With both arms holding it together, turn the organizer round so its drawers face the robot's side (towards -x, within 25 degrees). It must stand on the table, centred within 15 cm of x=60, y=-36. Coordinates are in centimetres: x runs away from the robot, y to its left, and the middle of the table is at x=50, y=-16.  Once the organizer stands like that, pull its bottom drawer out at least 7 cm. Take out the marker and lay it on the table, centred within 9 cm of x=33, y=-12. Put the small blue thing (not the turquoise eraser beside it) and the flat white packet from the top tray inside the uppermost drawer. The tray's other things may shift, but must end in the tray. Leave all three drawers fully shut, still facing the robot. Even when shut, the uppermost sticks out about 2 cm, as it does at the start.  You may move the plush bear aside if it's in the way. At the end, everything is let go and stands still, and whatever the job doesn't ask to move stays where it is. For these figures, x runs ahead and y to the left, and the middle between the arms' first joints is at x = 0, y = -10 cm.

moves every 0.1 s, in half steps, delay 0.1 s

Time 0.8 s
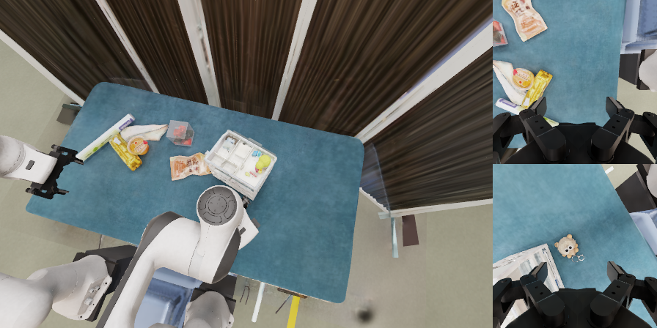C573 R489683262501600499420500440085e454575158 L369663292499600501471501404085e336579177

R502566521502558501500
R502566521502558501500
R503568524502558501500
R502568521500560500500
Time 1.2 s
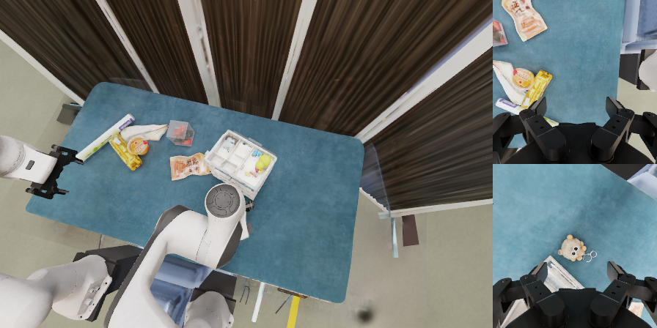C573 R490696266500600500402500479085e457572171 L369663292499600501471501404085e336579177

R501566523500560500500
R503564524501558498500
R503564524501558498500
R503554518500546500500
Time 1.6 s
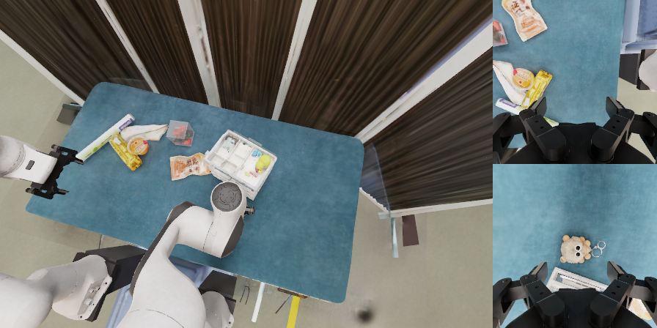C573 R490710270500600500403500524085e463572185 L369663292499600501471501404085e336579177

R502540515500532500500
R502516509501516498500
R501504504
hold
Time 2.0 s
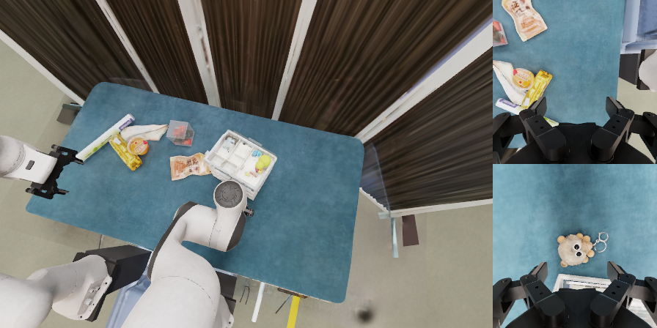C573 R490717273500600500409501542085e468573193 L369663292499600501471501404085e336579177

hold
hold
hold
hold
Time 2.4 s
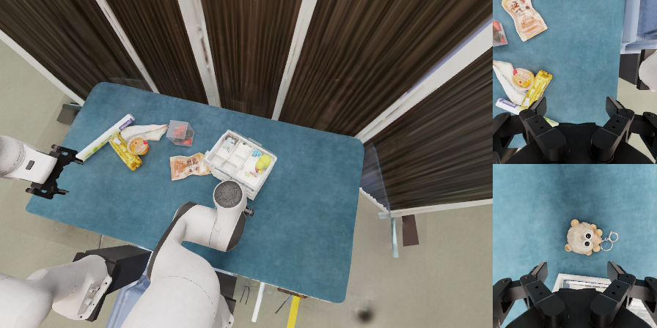C573 R490716273501600500409501542085e468573193 L369663292499600501471501404085e336579177

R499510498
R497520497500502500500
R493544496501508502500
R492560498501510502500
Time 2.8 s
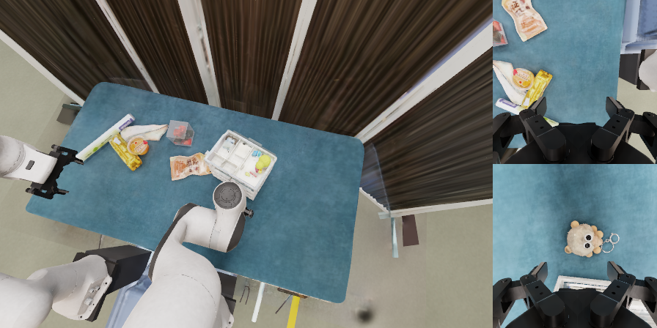C573 R490719272501600500410501544085e469574195 L369663292499600501471501404085e336579177

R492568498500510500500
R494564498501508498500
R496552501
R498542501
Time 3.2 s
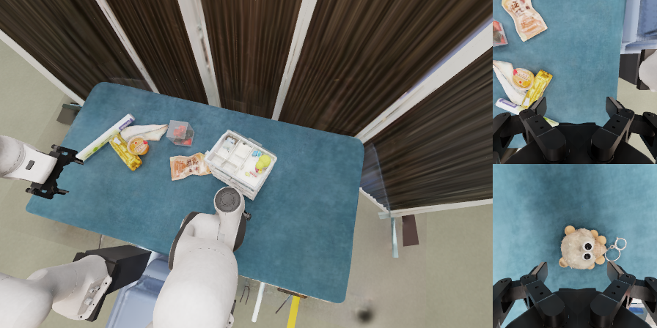C573 R489731271500600500413500549085e477577205 L369663292499600501471501404085e336579177

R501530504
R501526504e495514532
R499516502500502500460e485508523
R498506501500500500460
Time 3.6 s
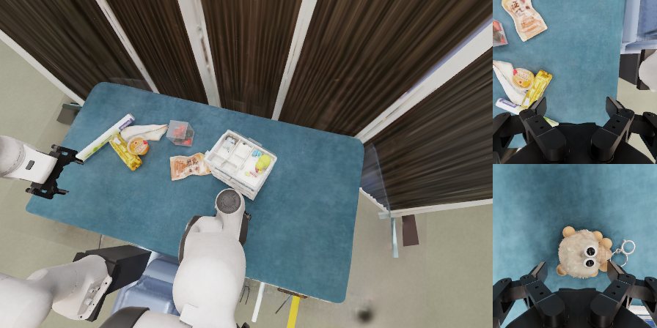C573 R489737271500600500413500549083e480580211 L369663292499600501471501404085e336579177

R500500500500500500460
R507500498500500500460
R501500498500500500460
R498500499500500500460e487500502
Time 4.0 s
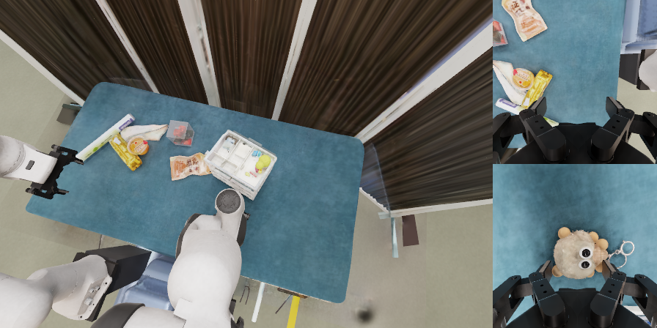C573 R489738271500600500413500550070e478581212 L369663292499600501471501404085e336579177

R498500499500500500460e487500502
hold
hold
R506500500
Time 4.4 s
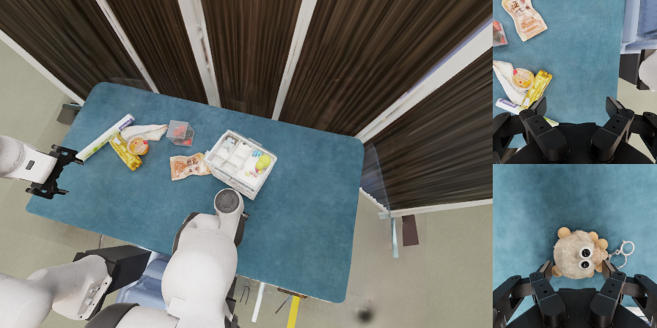C573 R488738271500600500413500549069e477581213 L369663292499600501471501404085e336579177

R500500500
hold
hold
hold
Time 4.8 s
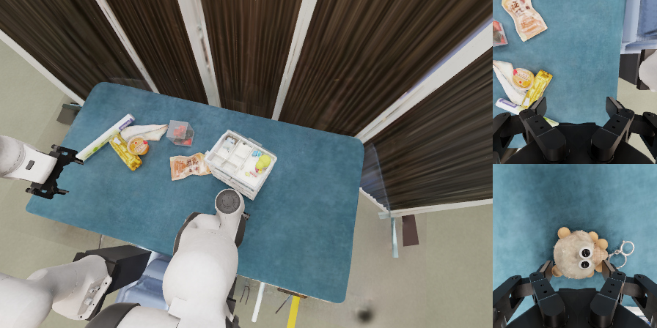C573 R488738271500600500413500550069e477581213 L369663292499600501471501404085e336579177

hold
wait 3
R500490500
R500478500
R502454499
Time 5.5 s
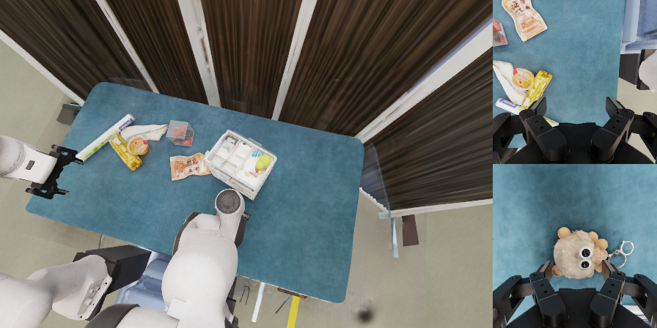C573 R489737271501600500413500550069e476580211 L369663292499600501471501404085e336579177

R505438497
R542454483
R575480470
R607504461
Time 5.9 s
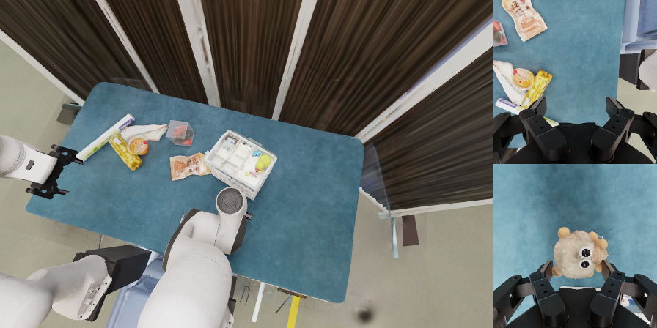C573 R493727269501600500413500550068e474576201 L369663292499600501471501404085e336579177

R608502465
R603500468
R604502466499500502460
R606504464498500501460
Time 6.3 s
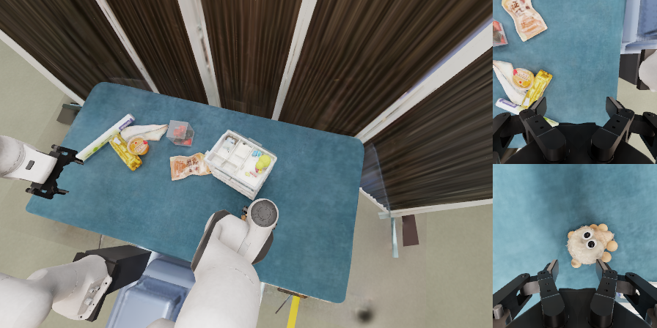C573 R515727262501600501413500550050e479576199 L369663292499600501471501404085e336579177

R604502466498500501460
R500500500500500500460
R500500500500500500469
R488500505500500500479
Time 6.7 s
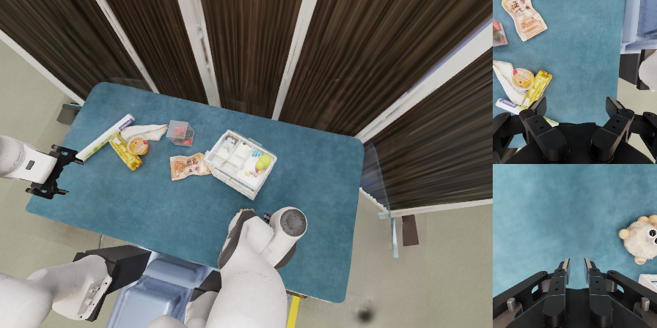C573 R528727257500600500413500550016e484577200 L369663292499600501471501404085e336579177

R535498487500502500488
R512502493
R490504507
R496502505
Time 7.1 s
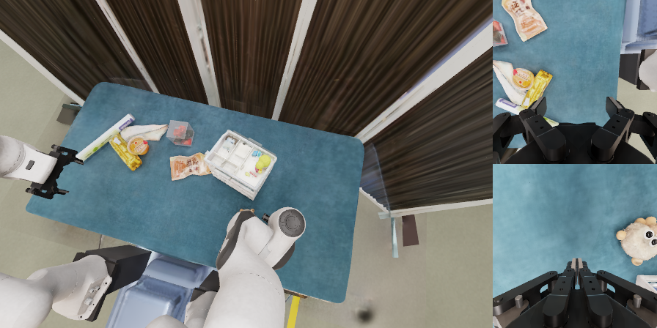C573 R529727257500600500413500550001e483577199 L369663292499600501471501404085e336579177

R504502499
hold
hold
hold
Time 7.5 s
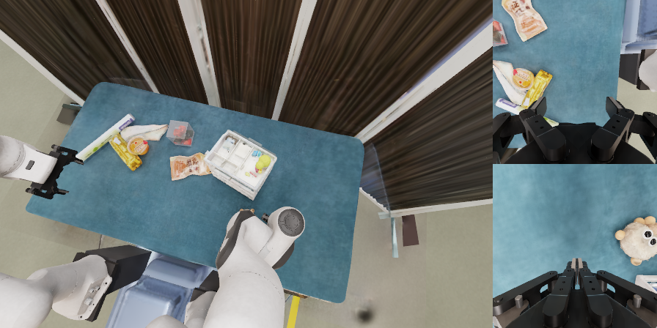C573 R529727257500600500413500550001e483577200 L369663292499600501471501404085e336579177

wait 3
R494494500501480498514
R485490500499460498507
R475484499499446498517
R474482497501438498508
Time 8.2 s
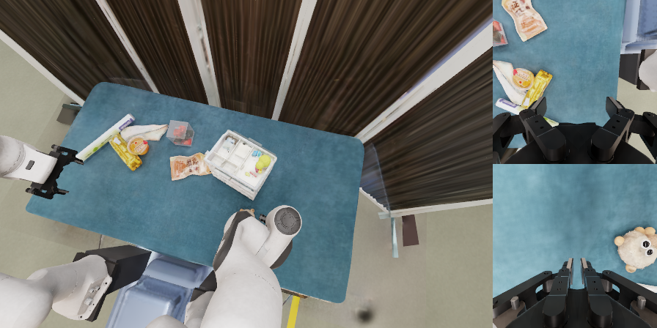C573 R527726257501600500405501531011e482576199 L369663292499600501471501404085e336579177

R474480497501436498521
R474482495501436498512
R474482497501436496522
R471482498501436496513
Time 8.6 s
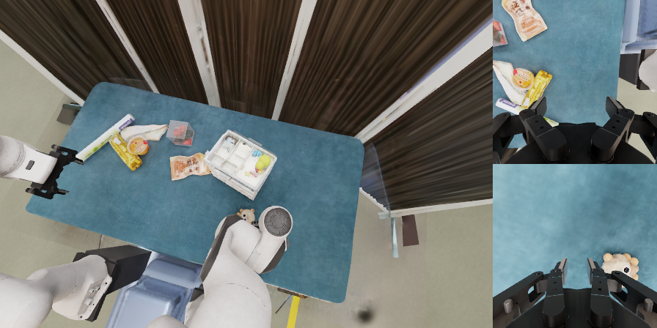C573 R522723257503600501401503484030e478574194 L369663292499600501471501404085e336579177

R471484500499436496521
R471486500499436498514
R472488502499436498519
R472486504501438498513
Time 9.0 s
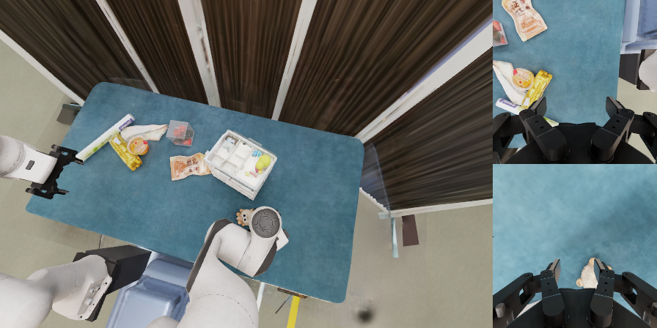C573 R516720258505600503420506440052e474573190 L369663292499600501471501404085e336579177

R467488505501438498514
R467490505501436498507
R469492507501436498511
R468494511501438498506
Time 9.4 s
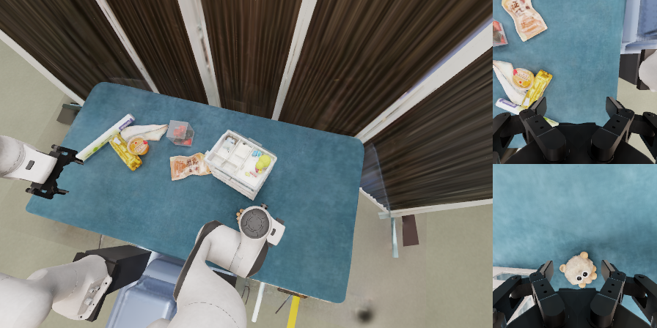C573 R510718260505600505457507410069e471572187 L369663292499600501471501404085e336579177

R466494511501436498512
R466494511501436498507
R472494509501446498510
R475494507501454498500
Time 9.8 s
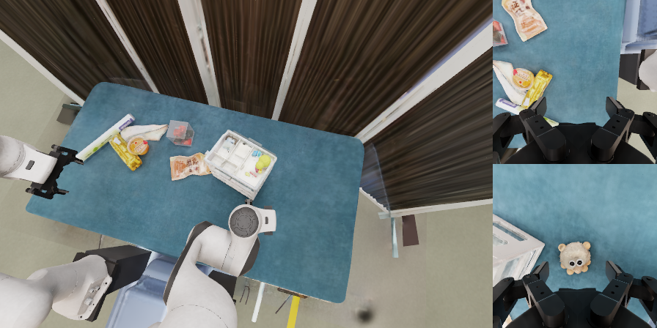C573 R503717262505600507503507400081e470572186 L369663292499600501471501404085e336579177

R487498502500476500500
R496498499
hold
hold
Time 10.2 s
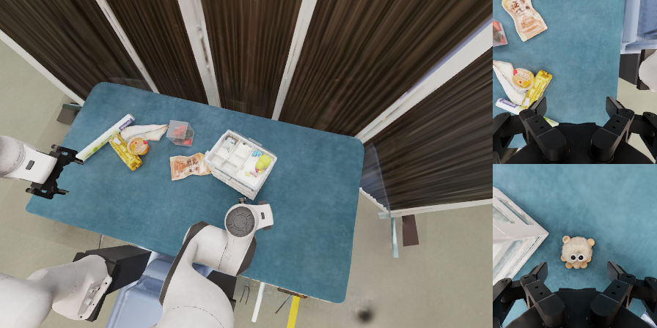C573 R501717263504600508518507402085e470572185 L369663292499600501471501404085e336579177

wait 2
R498508499
R500518500
R503544503
R506562508
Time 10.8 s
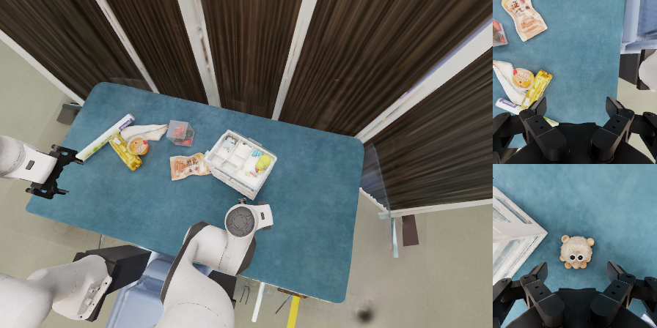C573 R501719263504600507518507402085e471573188 L369663292499600501471501404085e336579177

R507568510
R507562510
R504548507
R503542505
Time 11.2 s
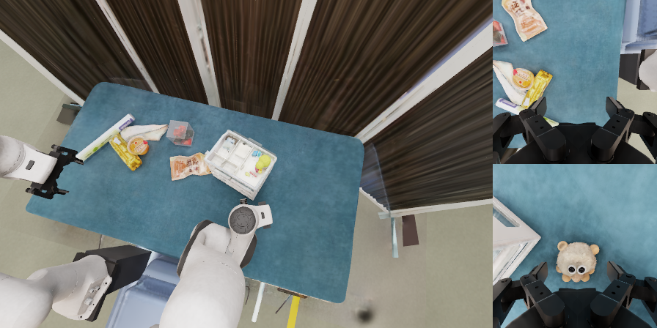C573 R502731264504600507518507402085e476577203 L369663292499600501471501404085e336579177

R503532505
R503526505
R501514502502500501460
R499506502502500501460
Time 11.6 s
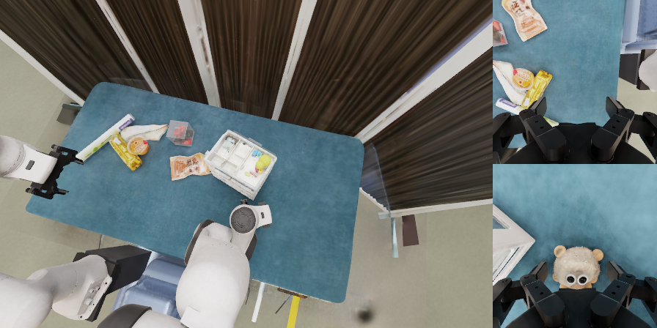C573 R502737264504600508518507402083e479580210 L369663292499600501471501404085e336579177

R500500500500500500460
R500500500500500500460
R500500500500500500460
R500500500500500500460
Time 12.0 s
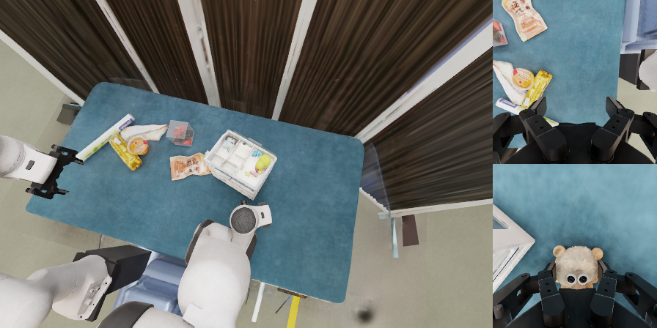C573 R502738265504600508518507402052e479580211 L369663292499600501471501404085e336579177

R500500500500500500460
R500500500500500500460
R500500500500500500460
R500486500
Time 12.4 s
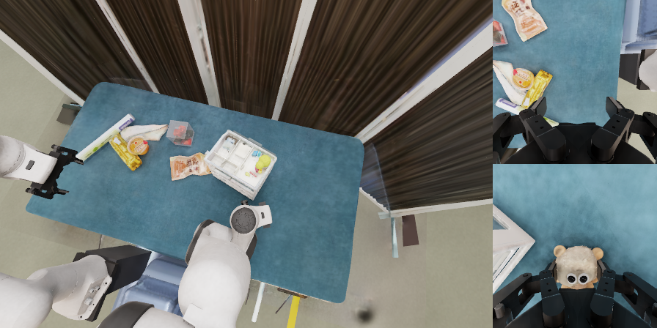C573 R502738265504600508518507402051e479580210 L369663292499600501471501404085e336579177

R500472500
R508450494
R514438487
R554458464
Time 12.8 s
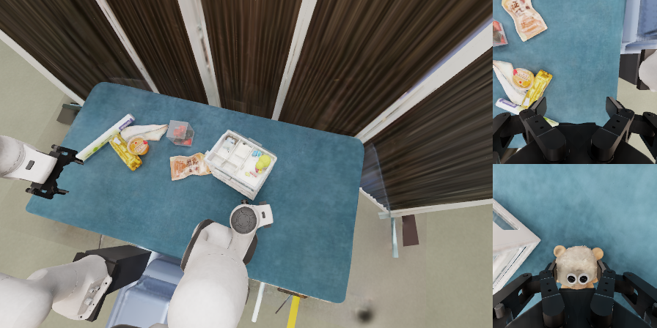C573 R503731264504600508518507402051e478577204 L369663292499600501471501404085e336579177

R587482444
R618504451
R623502480
R599510504
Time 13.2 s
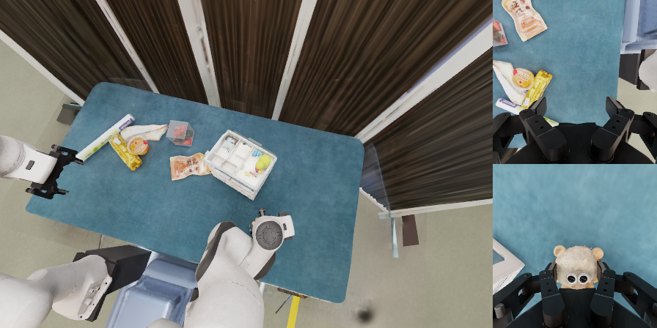C573 R521727255504600508517507402051e479575197 L369663292499600501471501404085e336579177

R577522502
R536538498
R512546501
R497544503
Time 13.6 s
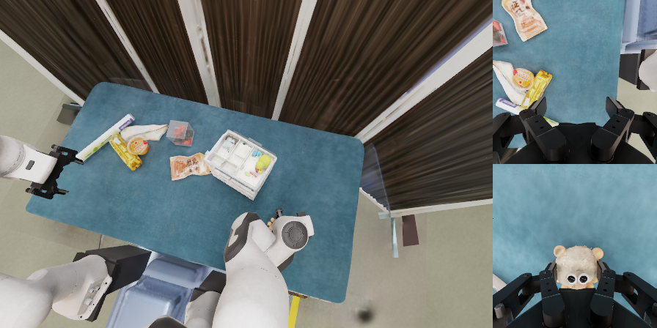C573 R534732255503600508518507402051e487579203 L369663292499600501471501404085e336579177

R501538502
R506518502501500498534
R503506503500500500534
R501498502500500500534
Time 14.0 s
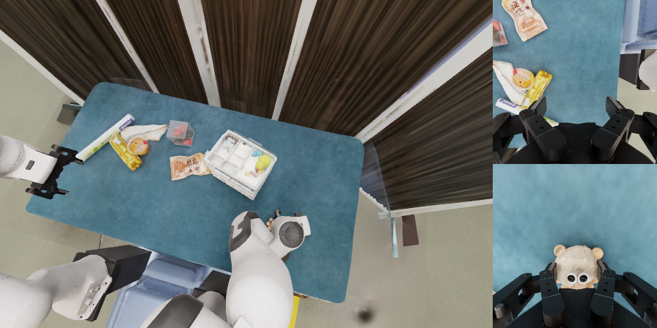C573 R534738255504600508518507402054e491582208 L369663292499600501471501404085e336579177

R502498501500500500527
R502498499500500500518
R501500498500500500509
hold
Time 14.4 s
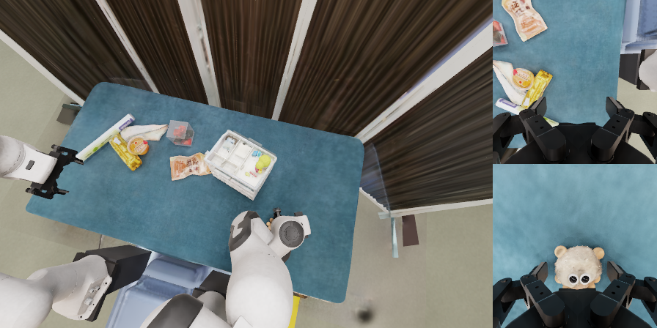C573 R534737255504600508518507402085e491582208 L369663292499600501471501404085e336579177

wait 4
R500486500 L512500501
R498474499 L524502503
R497442497 L557504511500504500495
R493422496498498501500 L583506516500506500495
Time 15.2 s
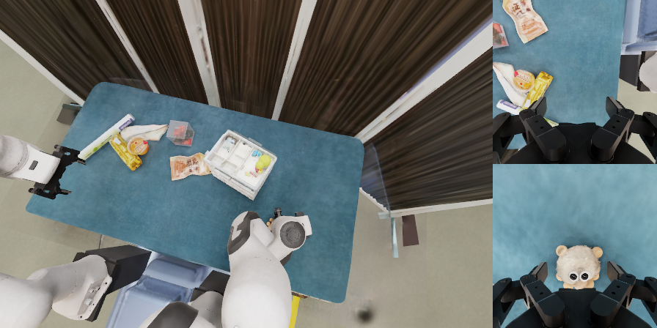C573 R534734255504600508518507402085e488580204 L372664292499600501470501405084e337579179

R490396507493488508493 L611508520498508499491
R486388521487480515493 L621508521498508499494
R488382534484476520489 L627508523500508500490
R487384536481474522494 L627506523500508500494
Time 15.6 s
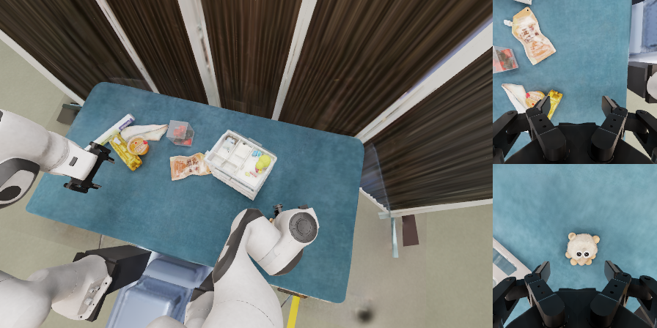C573 R532713258496600503528504404077e477574190 L394665295499600501464501407073e341574191

R485386535481474522488 L627506523498508499491
R487382536481474522493 L624506524498508499495
R483392543481470522488 L624508524500508500491
R482404549479468523494 L625508522500508500494
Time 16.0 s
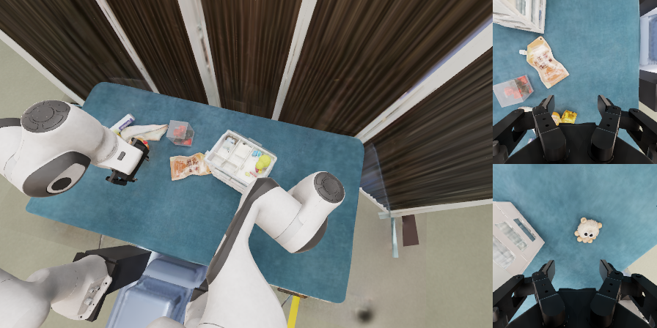C573 R529688265482598488547498412063e475573189 L420667299500600500458500409062e350572207

R476430568476466526489 L627508523500508500491
R471442577475462530493 L626508526500510500494
R471458585475462530488 L622508525499508502491
R470468581475466528494 L619508522499508502495
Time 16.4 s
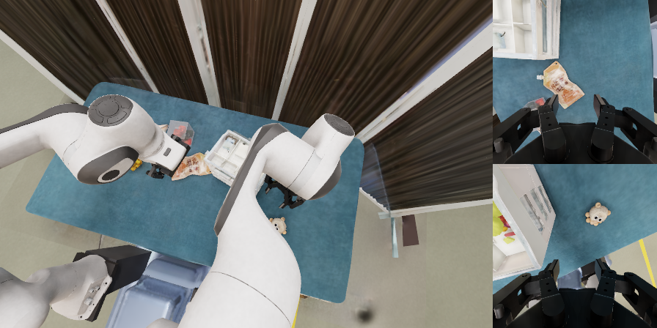C573 R522674278470589466569496428052e482578203 L446669303500600501452501412050e360574224

R474504576481472523491 L606514521499508502494
R475532572484476518500 L599522519500506500500
R483538551490484512495 L567518513500504500495
R490524535491488508500 L545510511500504500500
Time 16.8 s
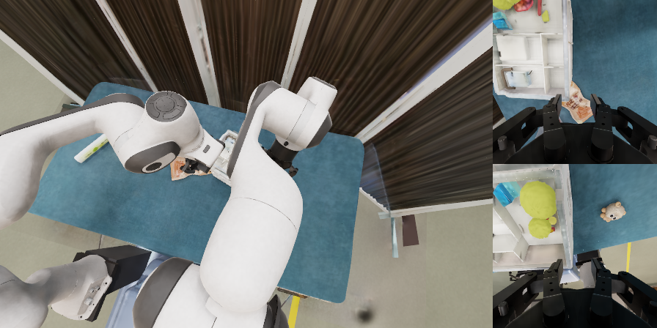C573 R516676292465579449583500443042e489590223 L467673307500600500447500415042e371581238

R500504515497496503500 L515500504
R503500505 L506500502
hold
hold
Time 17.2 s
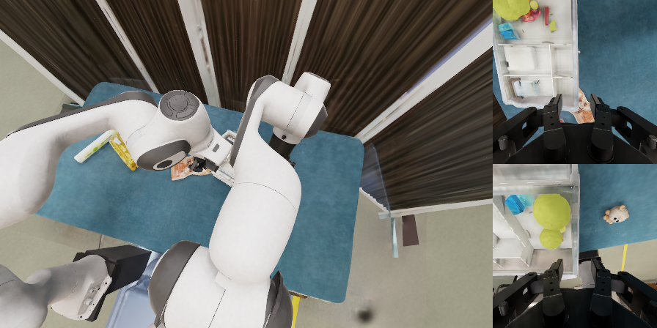C573 R516677295465576446584500446041e491595228 L471673308500600500446500416041e374583241

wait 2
R495510494 L500510500
R493520490500498500500 L502520501500498500500
R487534480 L504538499
R485540475501496498500 L506548500500496500500
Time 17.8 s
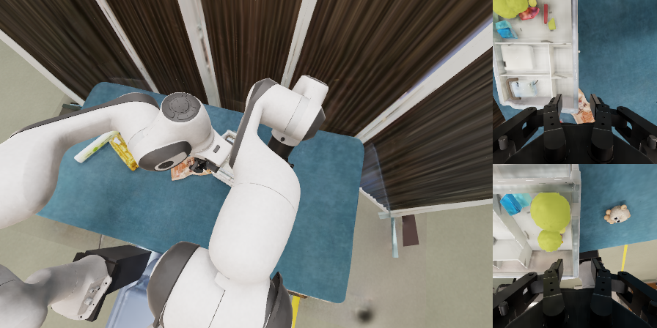C573 R515680293465576445584501447041e491594227 L471676308500600500447500415041e374584242

R488534476 L504540499
R491524483 L501526502
R498508493500500500460 L499508502500500500460
R501502498500500500460 L500502500500500500460
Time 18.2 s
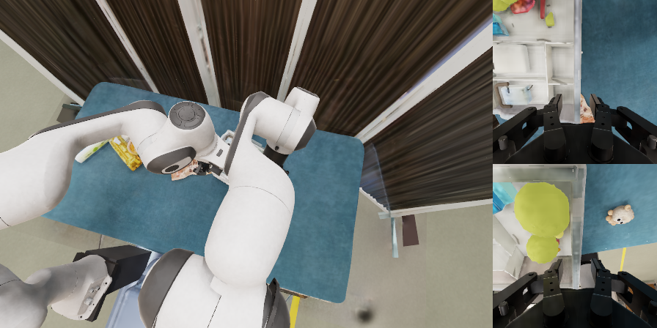C573 R512686289466576445585500448040e489592225 L471683308500600500448500414039e376585244

R502500501500500500462 L500500500500500500463
R500500500500500500472 L500498500500500500473
R501500498500500500481 L500498500500500500483
R501500496500498500489 L500500500500500500490
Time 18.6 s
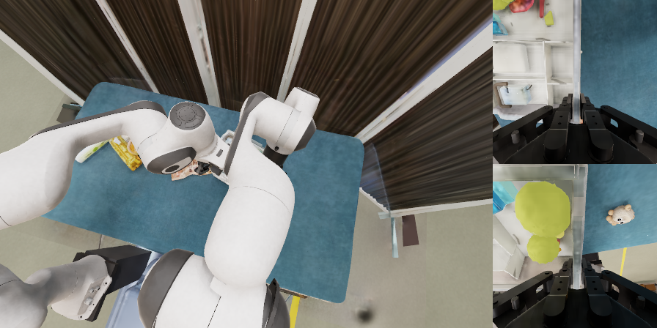C573 R512686290466576445585500447011e489592225 L471683308500600500448500415010e376585244

R501502496500498500489 L500500500500500500490
R501502496500498500489 L500500500500500500490
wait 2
R497498495500502500490 L498496506500504500490
R495494494500506500490 L498494508500508500490
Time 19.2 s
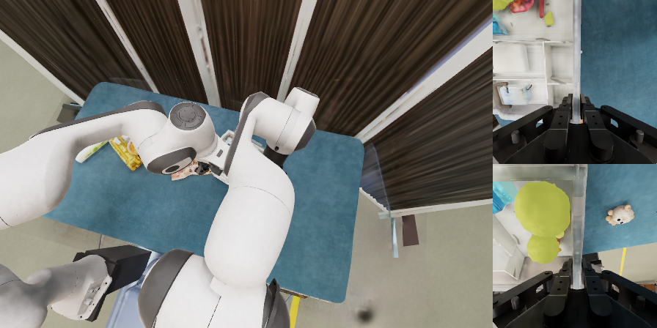C573 R512686290466576445585500447011e489591225 L471683307499600500448500415010e376585244

R487492488502518501490 L497492518500518500490
R480492484502526501490 L497492524500526500490
R473496484502532501490 L499494531500534500490
R471496485500534500490 L501496534499536502491
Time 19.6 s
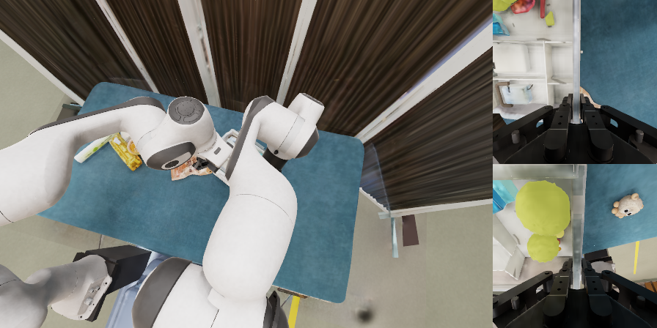C573 R509685287458576450576500436011e489589221 L471683311500600500436500423010e376586245

R468498489502536501490 L504498537499536502491
R466498488502536499490 L504498535499536502491
R464498487502536501490 L507498533500538500491
R463498491500536500490 L507498533500538500491
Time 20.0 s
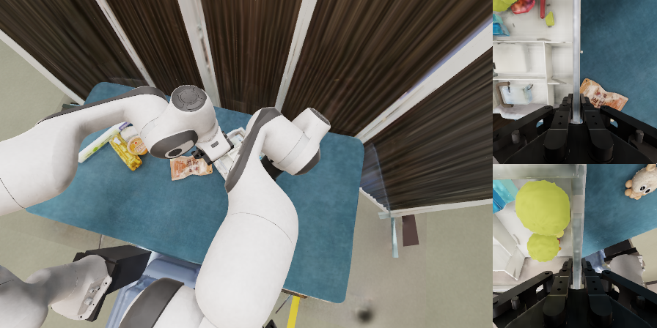C573 R502685285447577463557500418011e486584214 L472682318500600500418500442010e378589250

R464498496502536501490 L511498534500536500491
R463498498502536501490 L513498533499536502491
R463496499502536501490 L516498532499538502491
R465496500500536500490 L518498530499538502491
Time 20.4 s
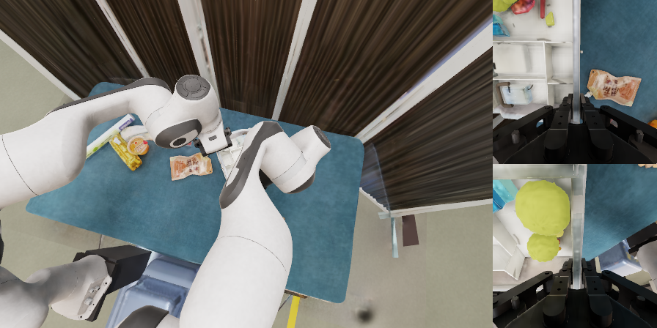C573 R495685285439576479533500406011e483579207 L474682325500600500406500466010e380594255

R463496504501536498490 L520498531500538500491
R462498508501536498490 L521498529499538502491
R464498510502536499490 L523498530499536502491
R465498513502536501490 L525498528499536502491
